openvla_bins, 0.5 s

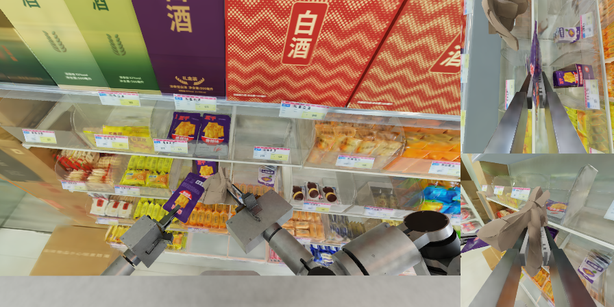R 5 100 596, -58 -50 64, 80 -48 36, 12. L -154 163 633, 57 -60 57, -2 68 73, 6. Base. Camera 906, 0 -59 -81

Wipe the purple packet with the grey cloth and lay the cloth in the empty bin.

234 146 142 134 151 164 0 129 66 69 149 103 103 0 128 128 128
